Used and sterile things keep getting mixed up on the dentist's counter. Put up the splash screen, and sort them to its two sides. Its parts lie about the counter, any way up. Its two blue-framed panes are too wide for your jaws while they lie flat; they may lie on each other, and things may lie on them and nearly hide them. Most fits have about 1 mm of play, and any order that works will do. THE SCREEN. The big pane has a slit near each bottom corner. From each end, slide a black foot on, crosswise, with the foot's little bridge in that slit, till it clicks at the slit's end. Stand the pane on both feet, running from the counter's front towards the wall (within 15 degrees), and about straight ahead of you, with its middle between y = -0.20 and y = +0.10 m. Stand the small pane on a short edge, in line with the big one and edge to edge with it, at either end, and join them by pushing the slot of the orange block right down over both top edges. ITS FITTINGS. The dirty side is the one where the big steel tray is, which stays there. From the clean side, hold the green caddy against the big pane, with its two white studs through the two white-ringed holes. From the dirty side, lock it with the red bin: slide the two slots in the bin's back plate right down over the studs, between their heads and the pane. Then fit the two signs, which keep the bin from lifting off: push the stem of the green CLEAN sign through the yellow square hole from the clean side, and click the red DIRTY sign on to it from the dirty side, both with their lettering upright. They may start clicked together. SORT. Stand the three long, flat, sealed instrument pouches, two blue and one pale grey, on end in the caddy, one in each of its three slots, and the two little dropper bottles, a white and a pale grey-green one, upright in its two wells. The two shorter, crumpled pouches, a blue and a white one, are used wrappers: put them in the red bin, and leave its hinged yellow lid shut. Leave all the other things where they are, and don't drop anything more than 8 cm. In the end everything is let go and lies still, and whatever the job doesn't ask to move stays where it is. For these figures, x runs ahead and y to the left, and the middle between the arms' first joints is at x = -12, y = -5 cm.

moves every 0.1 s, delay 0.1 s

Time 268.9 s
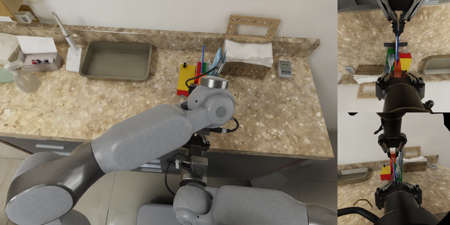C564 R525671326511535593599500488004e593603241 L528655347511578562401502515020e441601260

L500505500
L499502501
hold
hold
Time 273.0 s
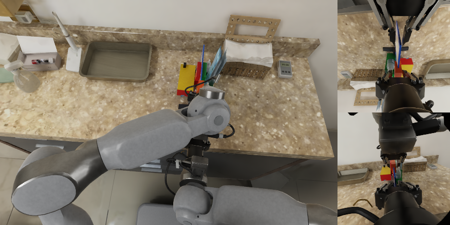C564 R525670326512534593599500488017e593602241 L528666347510578562401501514034e440604264

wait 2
R499499493 L500490500
R498498487 L500481500
R497497484 L501475501
R498497483 L501475501
R498497483 L499476501
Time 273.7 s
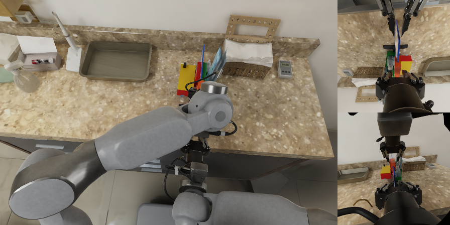C564 R525670321512535593599500487017e593602239 L528659347510578562401501515034e441603262

R498496484 L497477501
R507497489497496500500 L487486501501505499500
R515498494494493499500 L477494502501510499500
R524498498493492500500 L466502502500511500500
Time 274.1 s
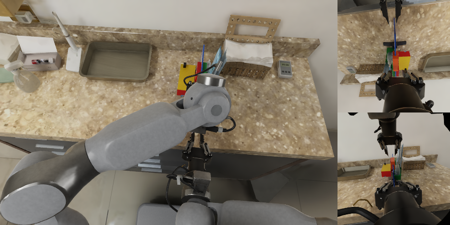C564 R525669316509536593600499490017e596602236 L526652347512577562402501518034e439602261

R525499500492491499500 L464507501499513500500
R518499501495495500500 L477507500499508500500e466519505
R517499504495495501500 L477507500499507500500e467523506
R522500507493492499500 L475508498499513500500
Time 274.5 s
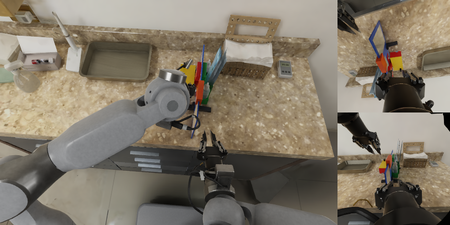C564 R534670316499547588600497503017e618616224 L512653349522577560406500534034e420608259

R519497507495496501500 L477506502499508499500
R518497509495496501500 L474506502500507500500
R522499512493492499500 L468505501500511501500e534436418
R520497511496496501500e517528489 L460502503501507503500e528453435
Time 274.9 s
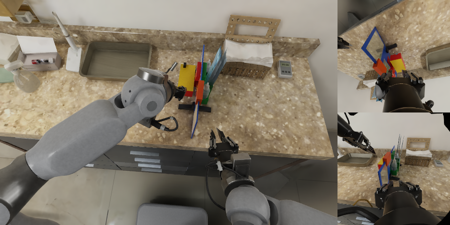C564 R541671318490555583599495515017e629628217 L508655348533577555413503549034e414604250

R518498510496496501500 L452502504500507502500e515472452
R517500509494494500500 L457502504500507502500
R520497512495496501500 L467504505500505501500
R512498507497498501500 L483502502
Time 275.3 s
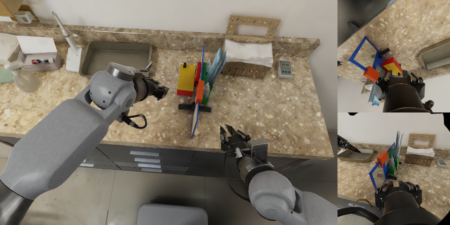C564 R547671321485560578597496522017e634638213 L495656349537578551419501558034e419594234

R510499505497498501500 L487501502500503499500
R510500505497497500500e501500492 L488501501500505500500e503496493
R512499507498498500500e496484481 L487502502500504500500e508494492
R510498505 L486501503
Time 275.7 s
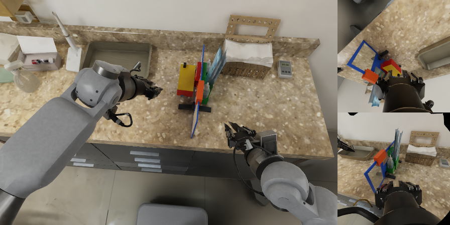C564 R551671323481564574596497527017e636640211 L489657350542577548423502564034e416595233

R510497504499499500500 L489500502500502500500
R508498504498499500500e486469478 L491500502
R510497505498500499500 L491501502500502500500e513493494
R509497505499499500500 L491503501500503500500e519489493
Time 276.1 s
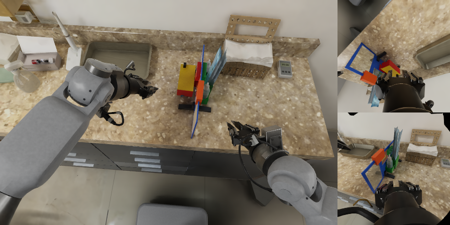C564 R553671324478566572595498530017e631630202 L485657350542577547425501566034e415595232

R507498504 L489501503
R505499502e492487492 L493500503
R502499501e493489494 L498499501e506497498
R502498501 Le506497498
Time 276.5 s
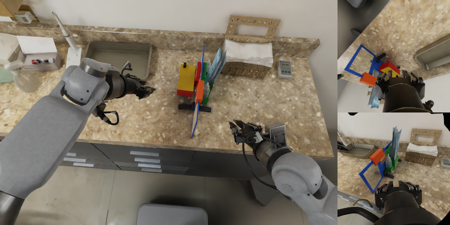C564 R555671325478567571595498532017e628624198 L483658350544578545427501569034e420593230

hold
R501498501
hold
hold
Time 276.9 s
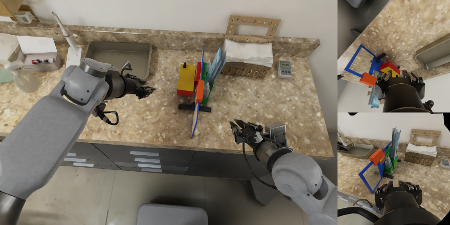C564 R555671325478567571595498531017e627623198 L483658350544578546427501568034e421592230

hold
hold
hold
hold
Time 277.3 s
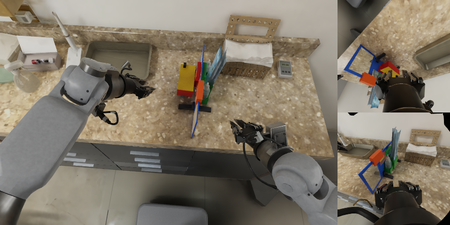C564 R555671325478567571595498531017e627623198 L483658351544578546427501568034e421592230

hold
hold
hold
hold
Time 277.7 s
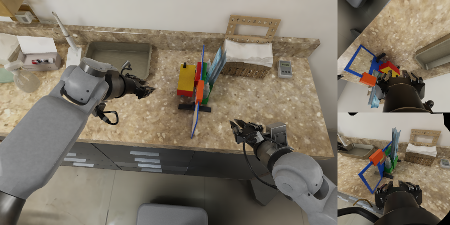C564 R555671325478567571595498531017e627623197 L483658351544578546427501568034e421592230

hold
hold
hold
hold
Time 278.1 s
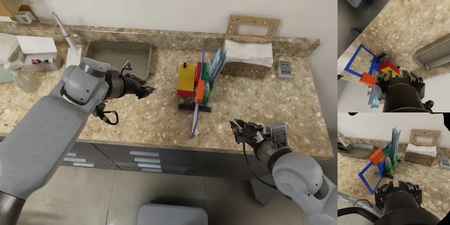C564 R555671325478567571595498531017e627623197 L483658351544578546427501568034e421592230

done
